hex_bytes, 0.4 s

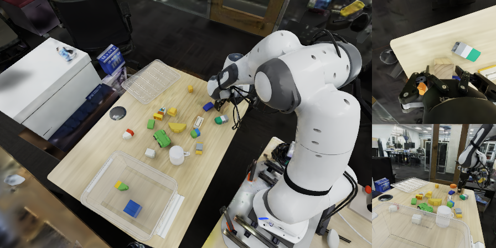R 206 907 649, 0 100 0, -72 0 -70, 82. Camera 939, 0 86 51, 100 0 0

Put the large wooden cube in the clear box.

8068037FB8008008001A9
